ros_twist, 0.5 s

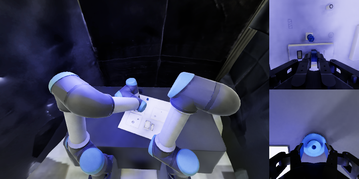R 491 -382 34, 1 0 -100, -33 -94 0, 47. L 429 5 46, -17 -17 -97, -29 -93 22, 12. Camera -120 5 932, 65 3 -76, 2 -100 -2

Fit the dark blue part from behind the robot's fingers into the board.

right_twist: {linear: {x: -0.001, y: 0.000, z: -0.001}, angular: {x: 0.00, y: 0.00, z: 0.00}}
right_gripper: {position: 0.047}
left_twist: {linear: {x: -0.011, y: -0.011, z: -0.003}, angular: {x: 0.27, y: -0.28, z: -0.03}}
left_gripper: {position: 0.000}
